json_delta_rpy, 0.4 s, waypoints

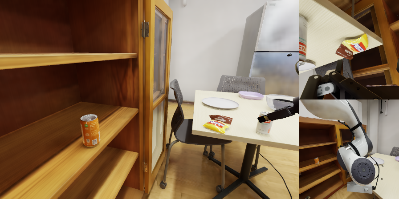R 458 -218 130, 73 23 -64, -23 97 8, 87. Camera 100 398 385, 90 -31 -30, -33 -94 0

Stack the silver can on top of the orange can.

{"arm": {"position": {"x": 7.5, "y": -72.0, "z": -5.3}, "rotation": {"roll": -2.4, "pitch": -3.4, "yaw": -4.0}}}
